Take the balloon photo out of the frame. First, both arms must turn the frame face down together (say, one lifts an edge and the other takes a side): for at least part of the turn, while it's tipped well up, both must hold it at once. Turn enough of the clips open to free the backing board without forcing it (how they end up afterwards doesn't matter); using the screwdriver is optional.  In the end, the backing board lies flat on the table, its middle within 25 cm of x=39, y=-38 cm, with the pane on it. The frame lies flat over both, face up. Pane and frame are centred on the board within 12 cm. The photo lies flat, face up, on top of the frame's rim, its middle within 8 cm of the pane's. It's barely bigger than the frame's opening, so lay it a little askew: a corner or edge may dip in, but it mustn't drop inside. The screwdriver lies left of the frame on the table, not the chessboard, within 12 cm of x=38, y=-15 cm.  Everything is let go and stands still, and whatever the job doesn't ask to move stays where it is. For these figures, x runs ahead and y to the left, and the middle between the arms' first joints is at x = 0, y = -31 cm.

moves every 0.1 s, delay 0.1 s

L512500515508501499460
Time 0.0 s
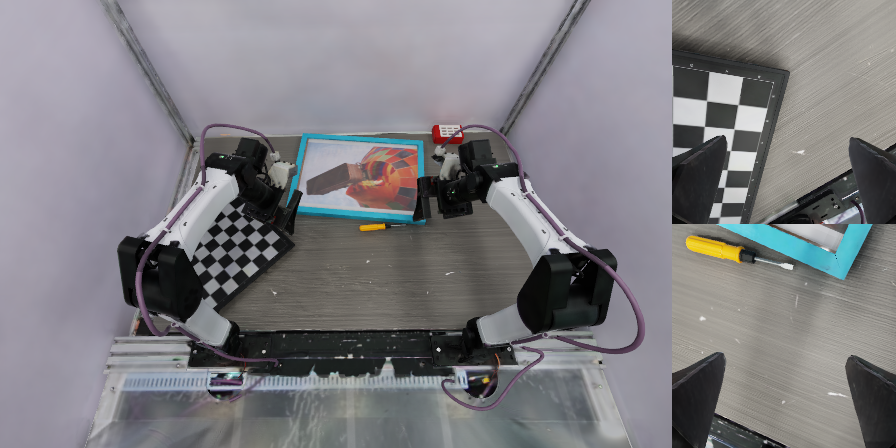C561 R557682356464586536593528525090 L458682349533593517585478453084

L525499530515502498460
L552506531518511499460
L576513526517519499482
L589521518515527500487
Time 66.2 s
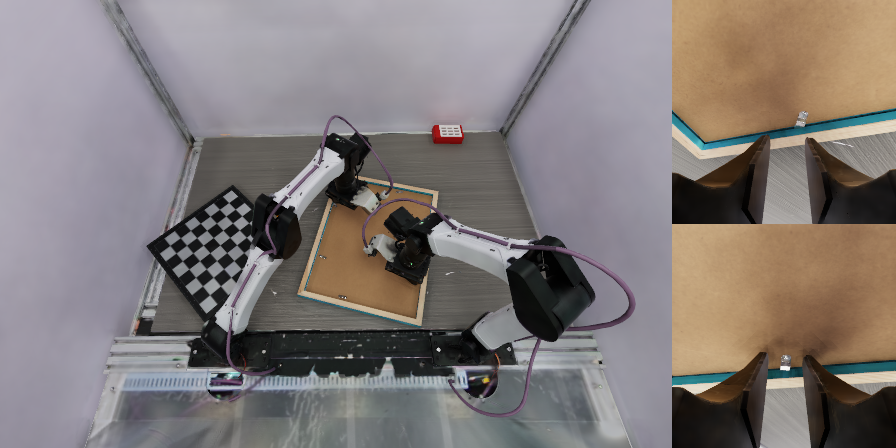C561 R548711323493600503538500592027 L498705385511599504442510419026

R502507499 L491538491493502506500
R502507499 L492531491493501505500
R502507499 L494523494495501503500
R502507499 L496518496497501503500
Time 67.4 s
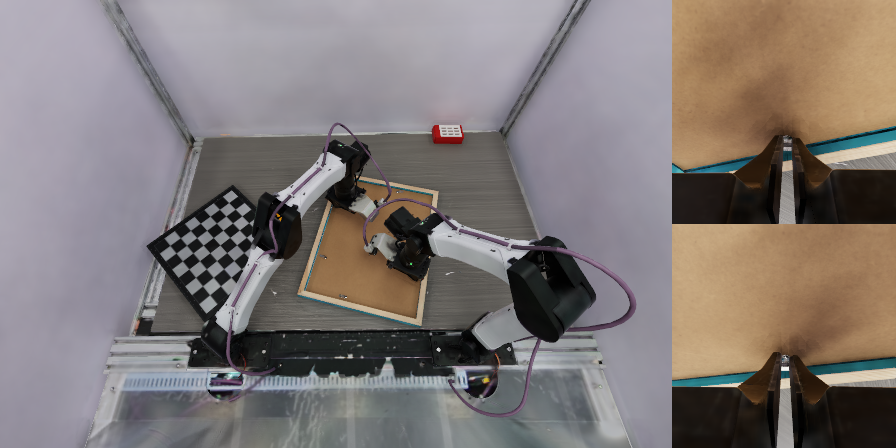C561 R549711323493600506547498588007 L496710382508600500446504416007

R501506494497542500494 L499515502500459497494
R501506494497549501494 L499515502500453496494
R501506494496554501494 L499515501499448496494
R500506493496558501494 L499515500498446495494
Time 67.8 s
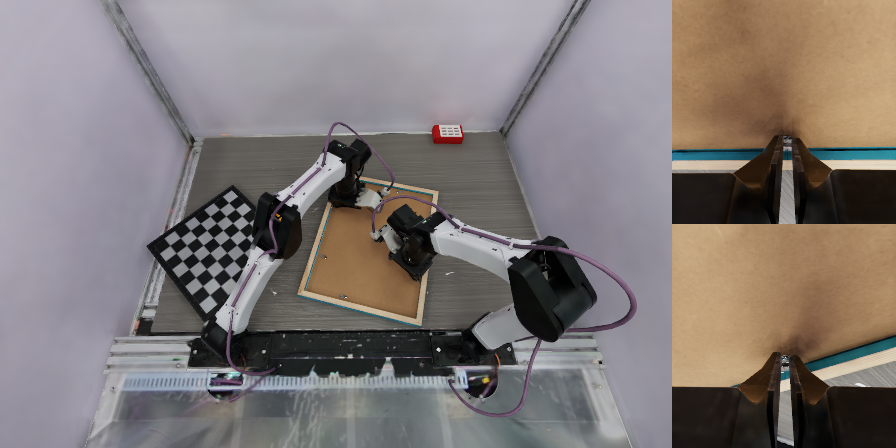C561 R549711324495599509575498566007 L496710383510599505476507403007

R500506493495559501494 L499515500498444494494
R499506492495559501494 L499515499497444494494
R499506492495556502494 L499515498496443494494
R499506492495553502494 L499515497495443493493
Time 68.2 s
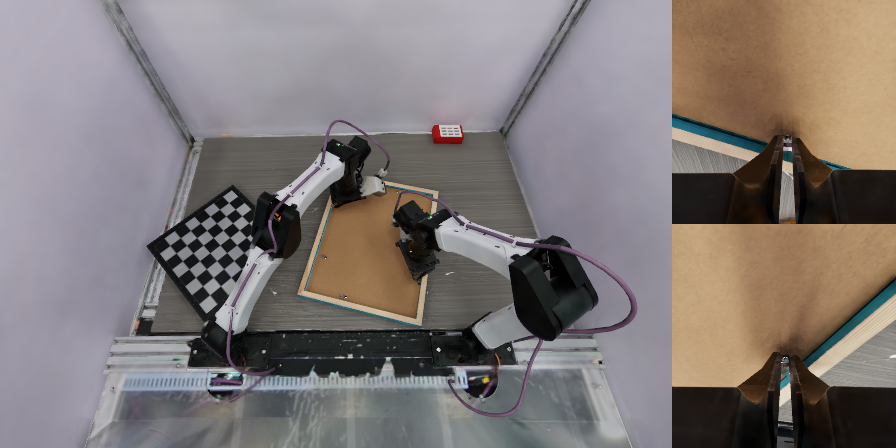C561 R551711325500599510599498514007 L496710384511599512529509405007

R499506492496544502494 L499516496494443493493
R499506492496537502494 L498516495493443494493
R498506492497526502494 L498516494493443494493
R498506492497520502494 L499516493492443495493
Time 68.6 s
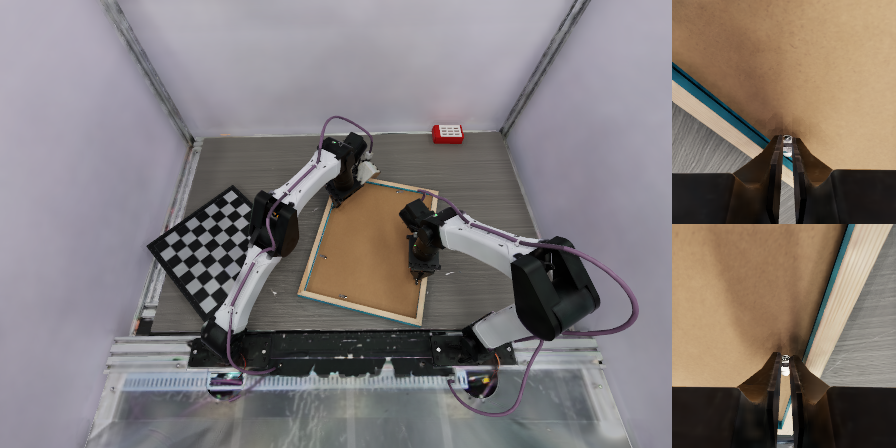C561 R551711325503599510598499483007 L496710384511598517571504430007

R500506488495513501494 L498516493492446495493
R502505483492509500494 L498516493492449496493
R506499475489506498514 L498516493492458497494
R509493468486504496510 L498516493493465498493
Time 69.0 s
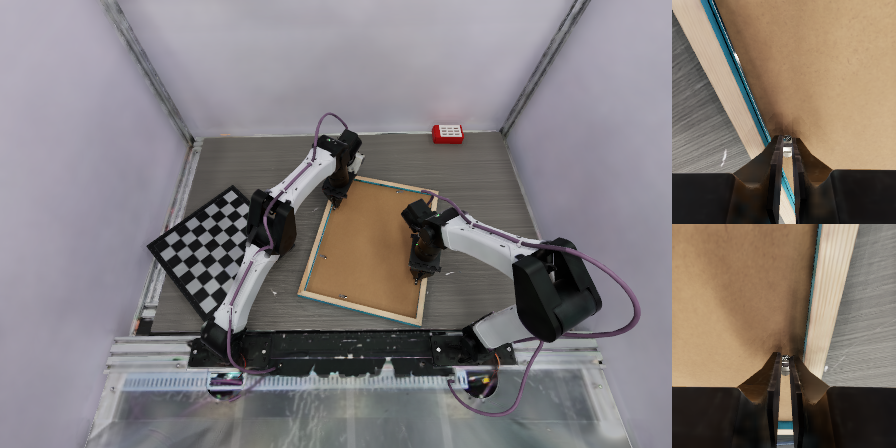C561 R551711324503600508597499475013 L495710385508598518594498466007

R502479482492503499508 L499516493493475499493
R497466500500502501500 L499516493494482500493
R497467506503501501500 L495516486492488503494
R497472508505500501500 L491517480489491505494
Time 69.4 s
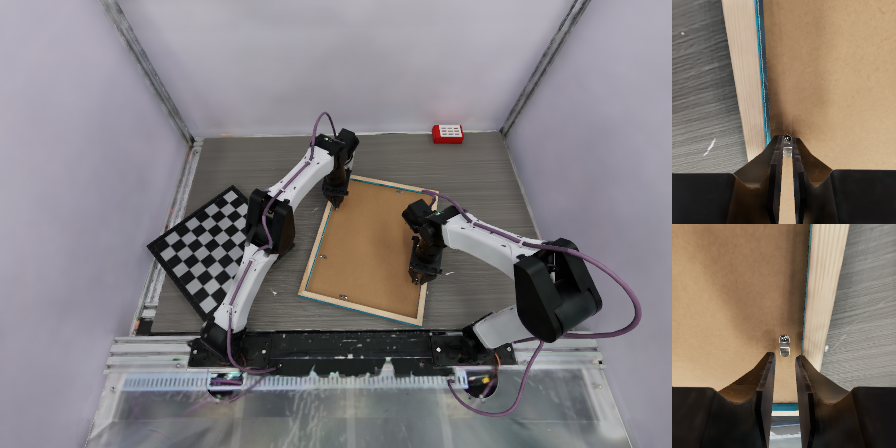C561 R550706322501600505596500474016 L495710385507598518598497480007

R499482503503500500500 L493509483491494504514
R501487501 L496500488493495502510
R500488503 L498485491497496500508
R499488504 L502468499503496497500
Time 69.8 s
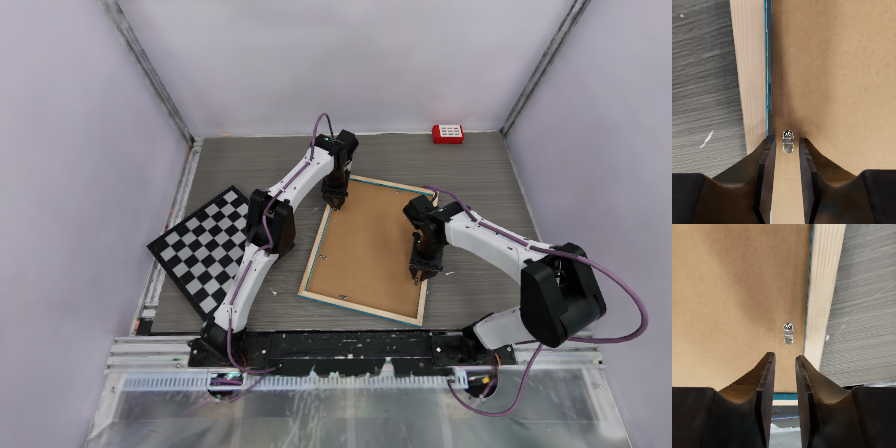C561 R550705322501600504596500474016 L494710382505599514598497482017

R499489504503500500500 L502470502504496497500
R499492503 L503471504505497497500
R500496502 L503471505505497497500
L503475504505497497500
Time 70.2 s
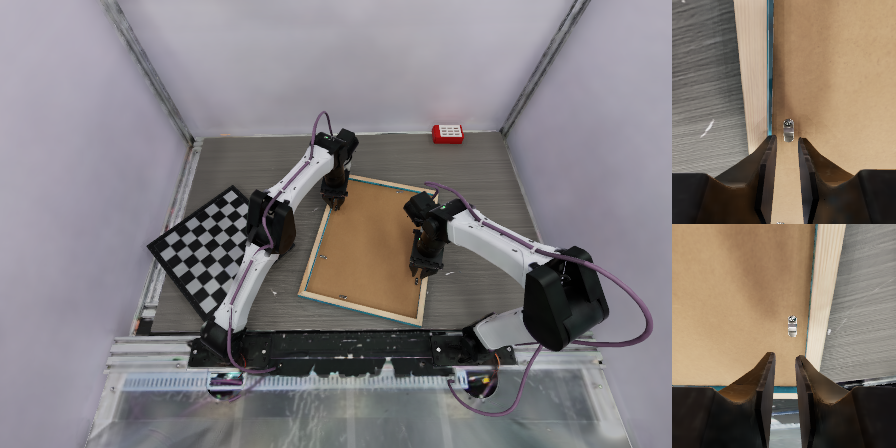C561 R550702323500600506596501474016 L494708382506599514598497483016

R501501501 L502478503504497497500
R501501501 L502481503504497498500
L502481502504497498500
L501483502503498498500
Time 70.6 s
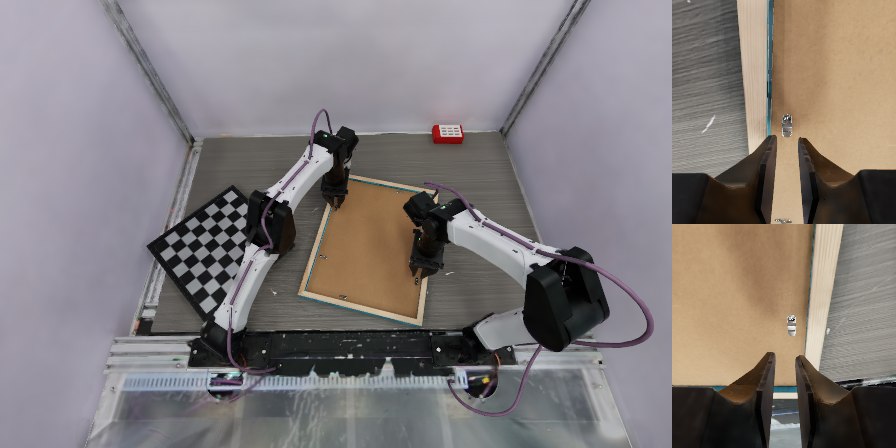C561 R550702323501600507596501474016 L495706382506599515599496484016

L501487502503499499500
L500495501
hold
L500504501
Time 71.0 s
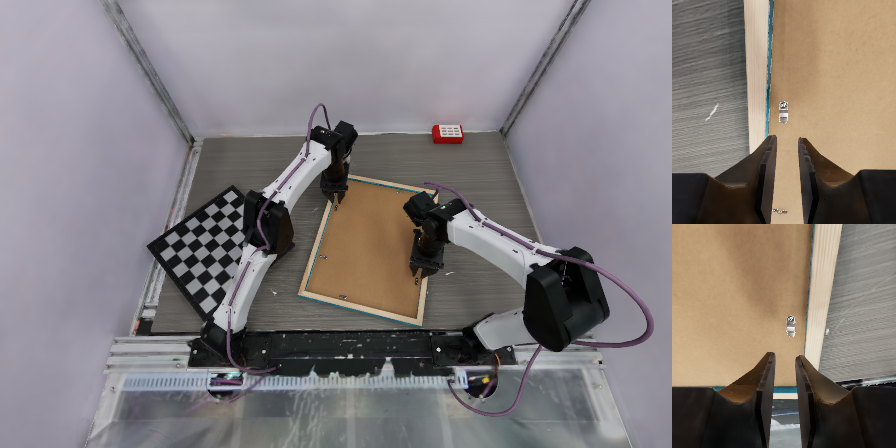C561 R550702323501600507596500474016 L495702383508598518599495485016

L500504501
L500504501
L500504501
L499504500
L499504500
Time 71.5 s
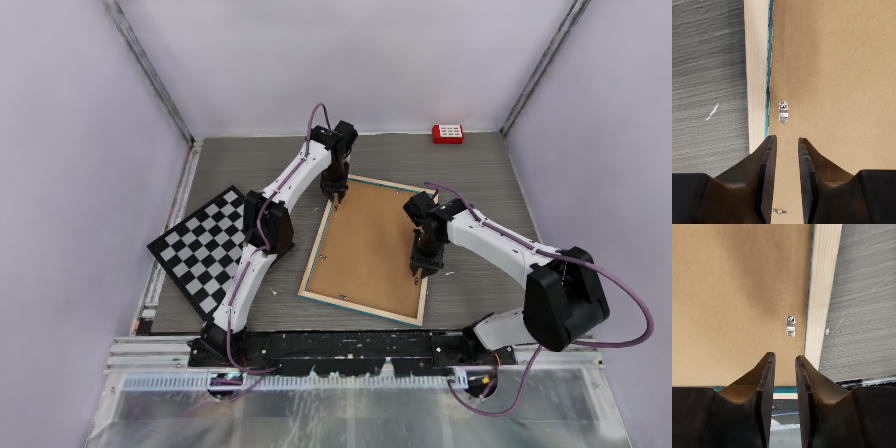C561 R550702323501600507596500474016 L495701383508598518599494485016

L499505500
L499505500
R486492516512504497526 L496479513514502487534
R472483532523508493526 L492453526529504472534
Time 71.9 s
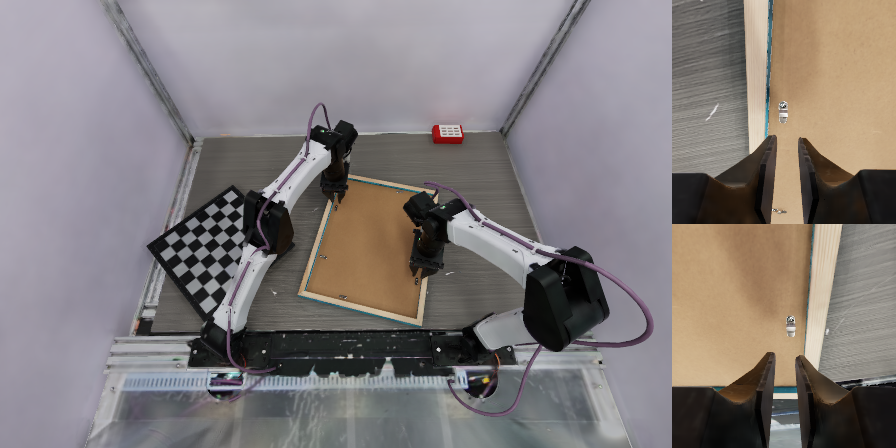C561 R548701323503599510596499473032 L493704381509598517599494485037

R451480545527506492519 L465436515533503467524
R441482553525505493500 L449410520540503463500
R438490555521505492500 L435417511536502469500
R440494553519505492500 L427443494527503476500
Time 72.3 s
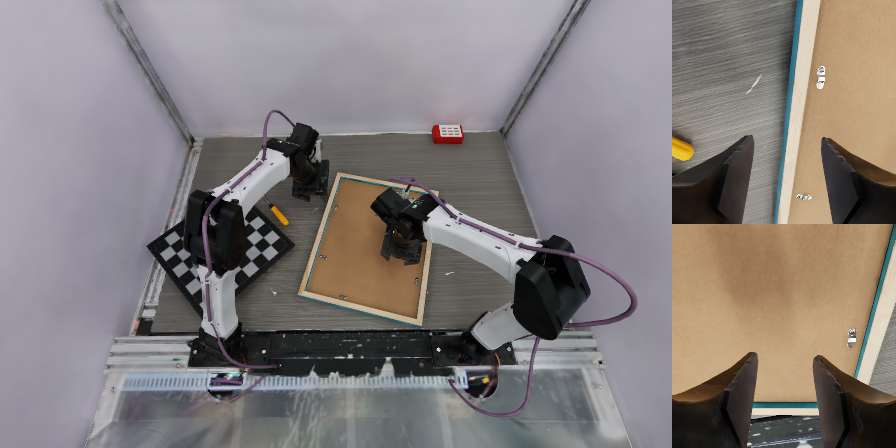C561 R528696337510594531597499474042 L471683379533583545595470486050

R440495553519504492500 L431471486517502483500
R442495552519503491500 L436486483511501487500
R439495556521503492500 L456490489509502490500
R436497559523503493500 L472490493509503493500
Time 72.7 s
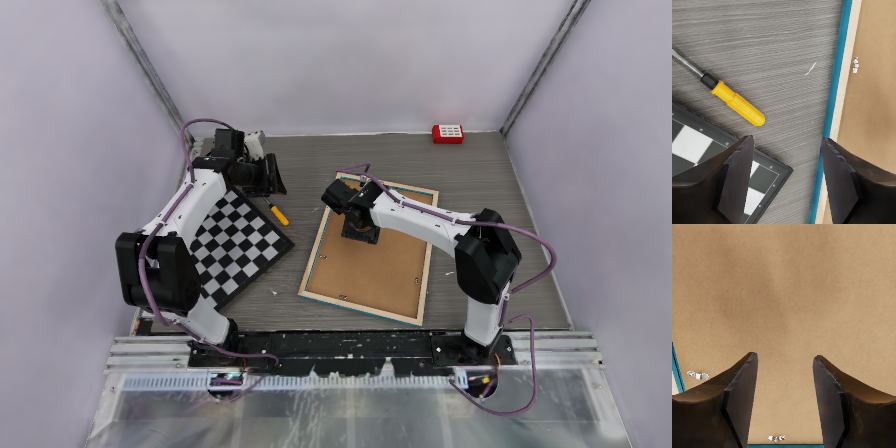C561 R504696354513586549597500474042 L447678374537576554592461492050

R437501554524503496500 L491492497508505495500
R439504549525502498500 L503495499506507496500
R466508529518502496500 L506497500505506497500
R486509514513501494500 L507498501504506498500
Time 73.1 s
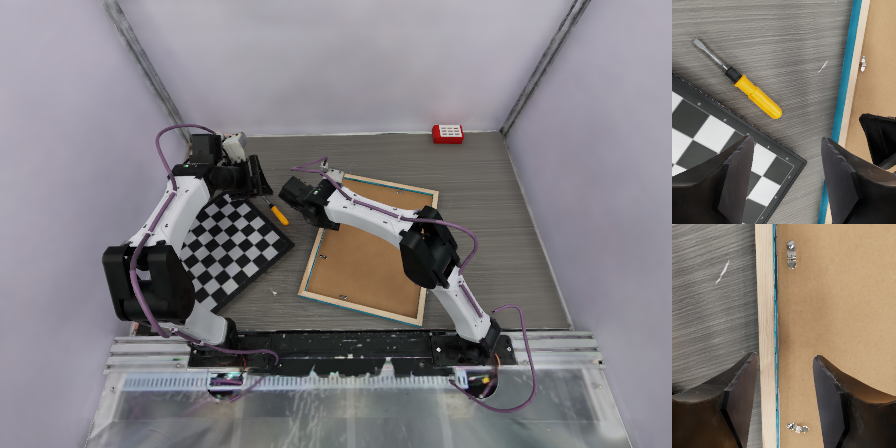C561 R485700366514577563597503475042 L446677373539573556591459490050

R503503506508502494500 L506499501504505498500
R506497507507502496500 L505499501504505498500
R506498506505502497500 L504499501504504498500
R505499505504502498500 L503499500503503499500
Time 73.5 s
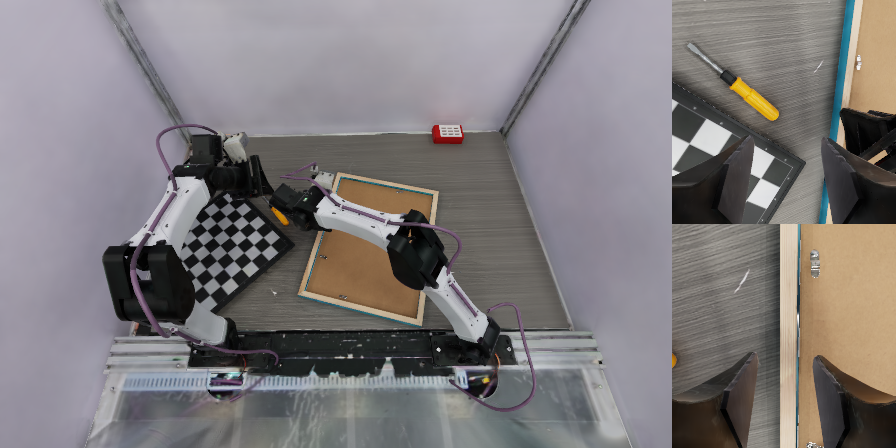C561 R485701366517573566597500475042 L447677373542572555590458486050

R505499504503502498500 L501497501
R504500504503501499500 L500497501
R504500503 L499498500
R503501502
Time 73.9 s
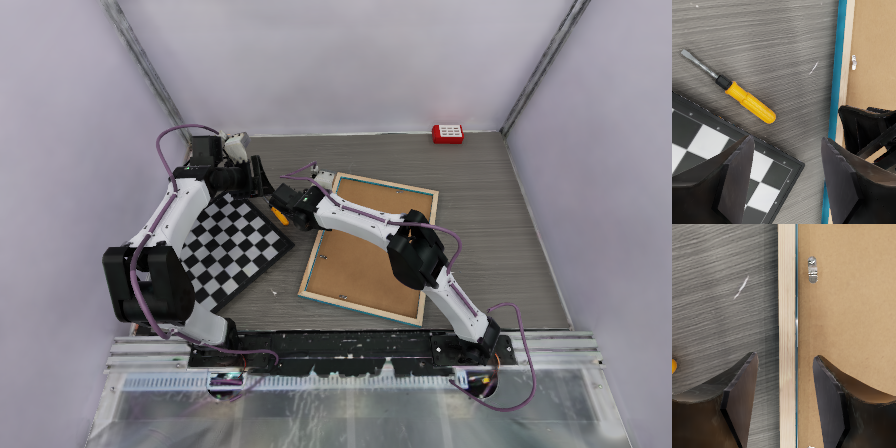C561 R485701367518572568597500474042 L447676373544570557589458483050

R502499501
R501496501
R501496500
R501497500
